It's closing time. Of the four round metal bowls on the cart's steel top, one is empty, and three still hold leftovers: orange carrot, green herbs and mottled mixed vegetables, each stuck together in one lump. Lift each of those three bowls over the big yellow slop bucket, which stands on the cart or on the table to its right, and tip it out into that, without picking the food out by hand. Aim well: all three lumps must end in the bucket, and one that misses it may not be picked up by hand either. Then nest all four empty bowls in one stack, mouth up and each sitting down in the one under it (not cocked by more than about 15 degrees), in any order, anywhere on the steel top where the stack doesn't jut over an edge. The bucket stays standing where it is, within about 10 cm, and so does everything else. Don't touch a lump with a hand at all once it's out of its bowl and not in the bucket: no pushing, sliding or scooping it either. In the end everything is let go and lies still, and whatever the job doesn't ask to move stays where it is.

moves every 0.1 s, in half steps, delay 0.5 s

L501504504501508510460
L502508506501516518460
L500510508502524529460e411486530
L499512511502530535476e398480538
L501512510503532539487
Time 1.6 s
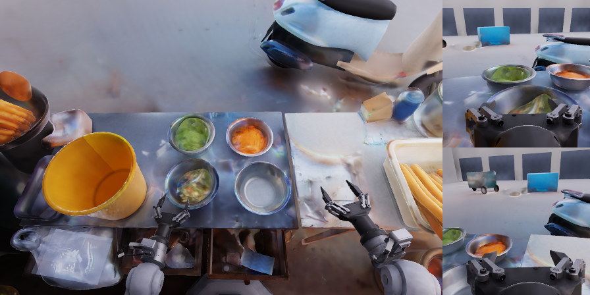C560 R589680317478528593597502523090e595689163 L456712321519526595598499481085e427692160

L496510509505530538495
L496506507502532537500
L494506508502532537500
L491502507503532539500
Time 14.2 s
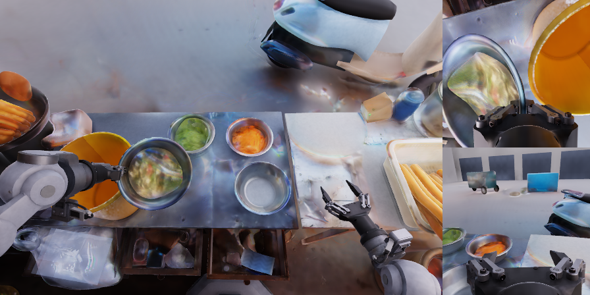C560 R589680317478528593597502523090e595689163 L420654329507586551404493526010e383573208

L376444569516514520491e529474527
L361458561517514524491
L359468559521516523491
L365478551528518523491
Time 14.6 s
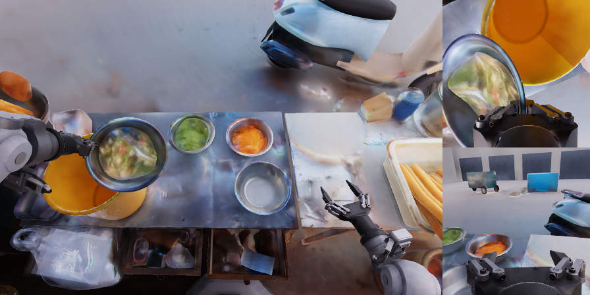C560 R589680317478528593597502523090e595689163 L401639341499583555410475537010e392561211

L368482546534518525491e461538495
L395492532538516524491e460542476
L416498520540514524491
L463502494541508519491
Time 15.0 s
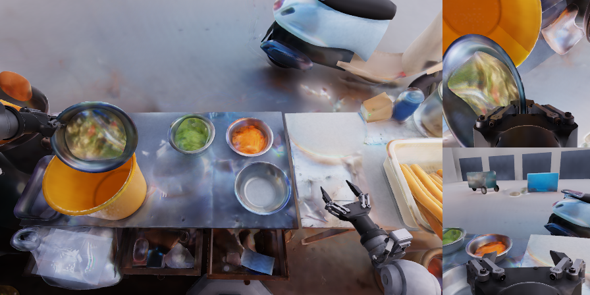C560 R589680317478528593597502523090e595689163 L380632353496576565421458544010e392562214

L493502475540500517491
L520500455540500516491
L525502441539500514491
L524508433539500514491
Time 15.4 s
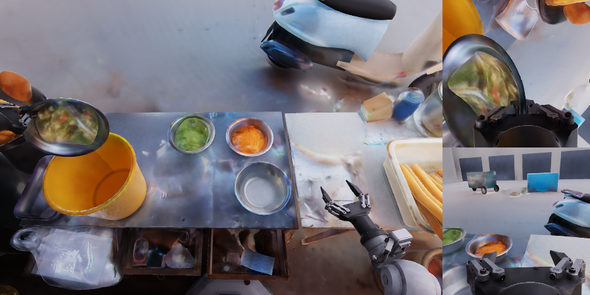C560 R589680317478528593597502523090e595689163 L360630360495556583437434540010e385570210

L524510431537498514491
L524520431535498513491
L522522433535500513491
L517526443530498510491
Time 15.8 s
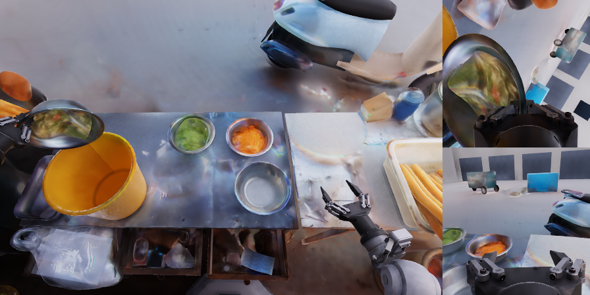C560 R589680317478528593597502523090e595689163 L362630352490524597448416516010e381576197

L512532449526498509491
L509528460521498507491
L503528468516498506491
L499514482509498504491e493506519
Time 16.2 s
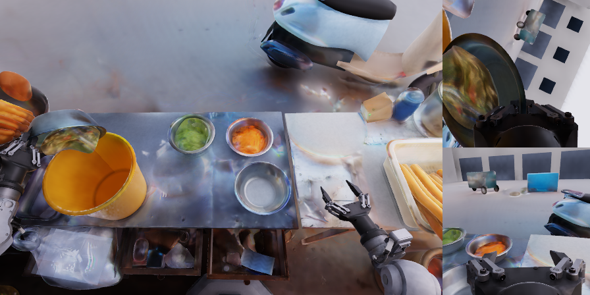C560 R589680317478528593597502523090e595689163 L368631339489496599458410492010e380580192

L493510491e499494513
L493502498
L493498498
L493498498
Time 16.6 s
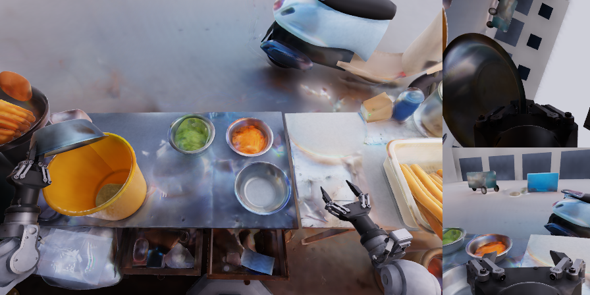C560 R589680317478528593597502523090e595689163 L371635332490481598463410479010e377584194

L493498498
L496500499
L496500499
hold
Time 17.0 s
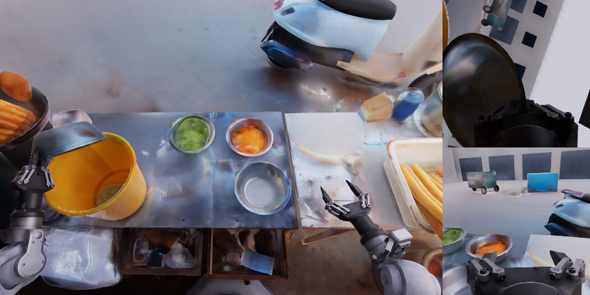C560 R589680317478528593597502523090e595689163 L371636332490481598463410479010e376585195

hold
hold
hold
L527490513499502488491
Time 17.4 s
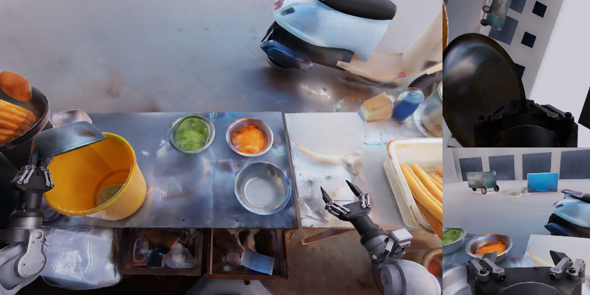C560 R589680317478528593597502523090e595689163 L371636331489481598463410478010e376585195

L556482528497506474491
L603470545499512459491
L622468556500514450491
L639482558500516448491
L639496556500516448491
L635522551495514447491
L632538545491512448491e461616574
L625554535486510450491e472624577
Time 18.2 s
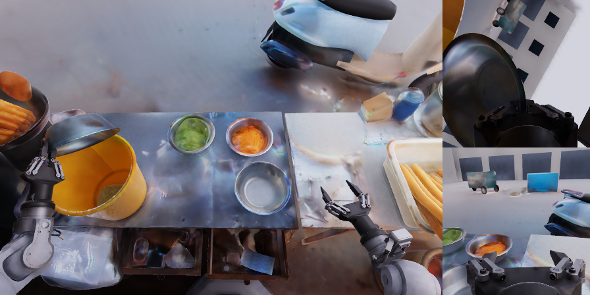C560 R589680317478528593597502523090e595689163 L387633341488488599436425484010e373592197

L619564530482508451491
L617570523476508453491
L618568518474508453491
L617564508471506456491
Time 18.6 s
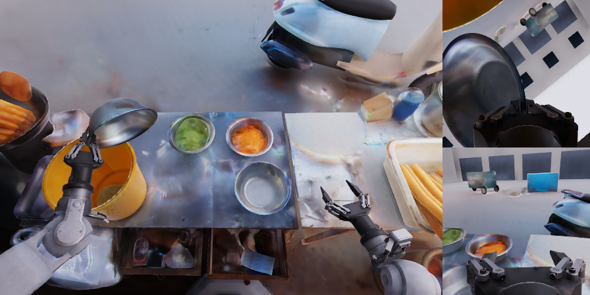C560 R589680317478528593597502523090e595689163 L412641351492498600412453492010e366613208

L617566502469504459491
L615562494469504463491e551622575
L617564487467504464491e560614570
L615562479467502464491
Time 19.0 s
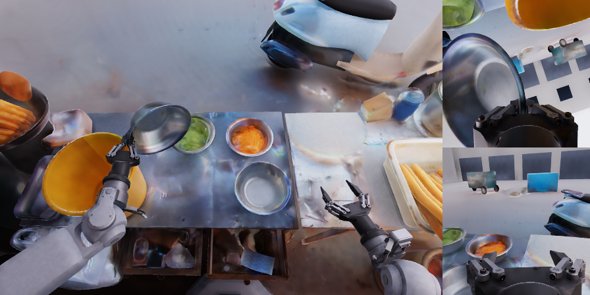C560 R589680317478528593597502523090e595689163 L431656355497517598402480501010e365635221

L615560473467502466491
L615560465466502468491
L616560460464502469491
L616556456463504471491
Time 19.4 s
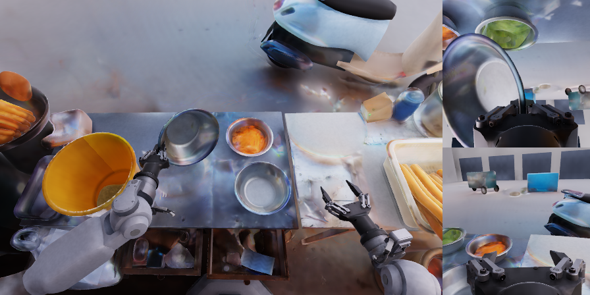C560 R589680317478528593597502523090e595689163 L453672353506542591400508503010e374658236

L616556456463504471491
L614556457461504472491
L614558455457504475491e552510552
L611558458454504476491e547496555
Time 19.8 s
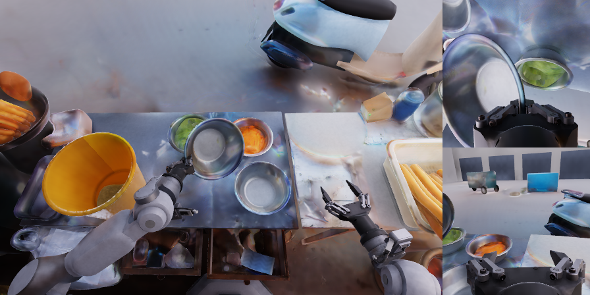C560 R589680317478528593597502523090e595689163 L479688344520564574406533497010e389675249

L603558462452504476491
L580552468455502480491
L559546475460502484491e521488531
L538530487472500489491e500472529
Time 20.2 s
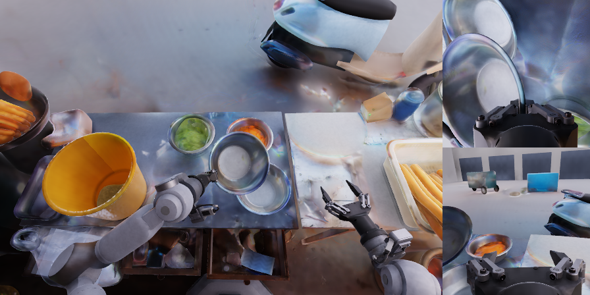C560 R589680317478528593597502523090e595689163 L501701334535578551413548486010e402682258

L522522496479500493491
L514510498490500495491
L509500502e498490507
L507496502e496490507
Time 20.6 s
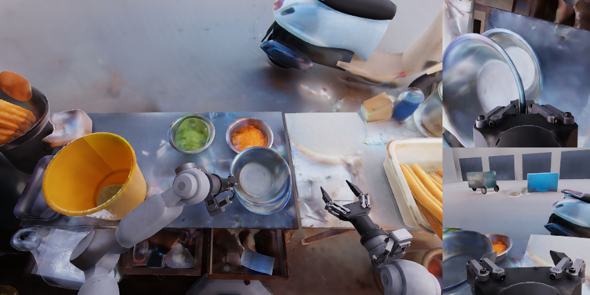C560 R589680317478528593597502523090e595689163 L517711326547585524420552472010e408682265

L504496501
L506494500
L504494501
L504496501
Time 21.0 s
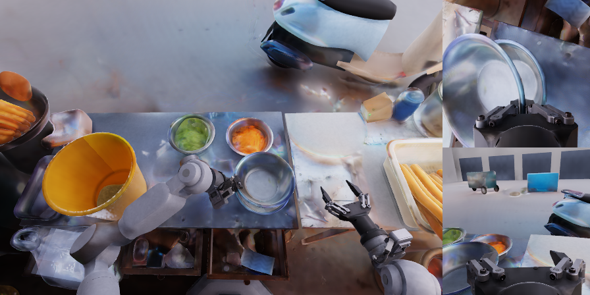C560 R589680317478528593597502523090e595689163 L518714326549585519421552468010e408680267

L504496501
hold
hold
hold
hold
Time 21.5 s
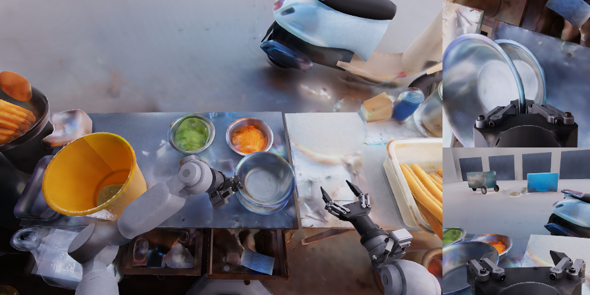C560 R589680317478528593597502523090e595689163 L519714326549585519421553468010e408679267

L502520501502500499491
L505540503505500496491
L501562498
L497570497e485502484
L498560499e487498491
L492550500
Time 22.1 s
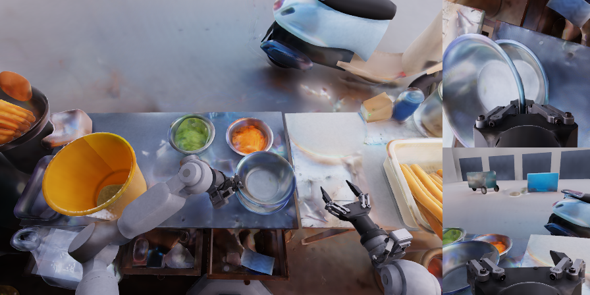C560 R589680317478528593597502523090e595689163 L520715327550584521422555470010e407679266

L494534502
L496528499
L496516499
L498508499
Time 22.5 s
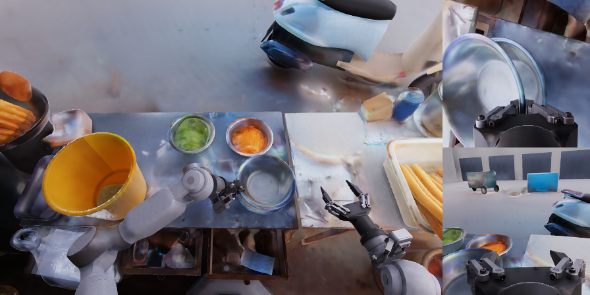C560 R589680317478528593597502523090e595689163 L520726326551583521422555470010e406681264

L498504501
hold
hold
hold
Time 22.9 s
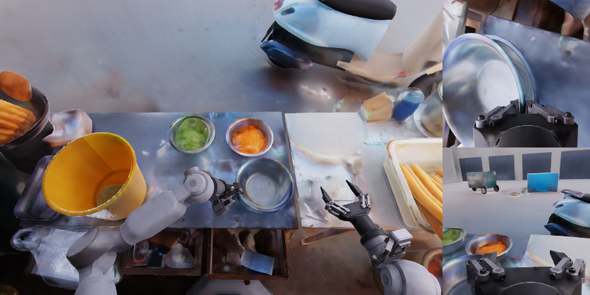C560 R589680317478528593597502523090e595689163 L520730326551584521422555470010e406682263

L498500501502500499527
L500496500502500499527
L492482494500500500523
L483472492498500501507
L468454490
L461438488
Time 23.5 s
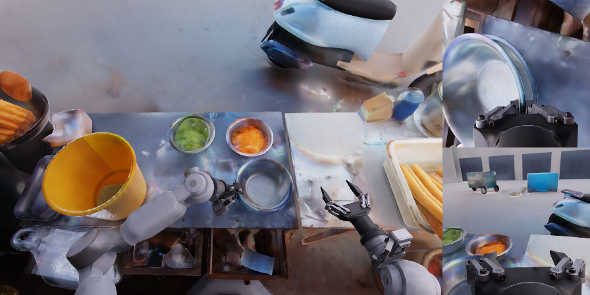C560 R589680317478528593597502523090e595689163 L520730327551583521422555470013e405681263

L457432489
L459434487
L475460493
L492484500e486482502
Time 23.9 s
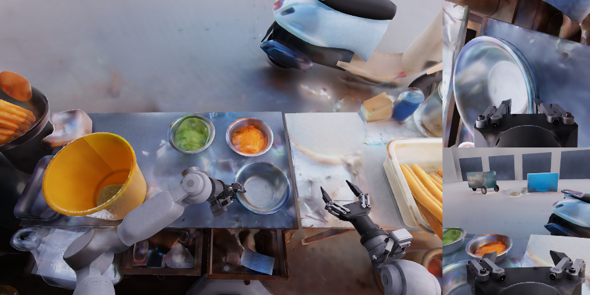C560 R589680317478528593597502523090e595689163 L516724324551584520422555470036e402679262

Le493488504
hold
hold
hold
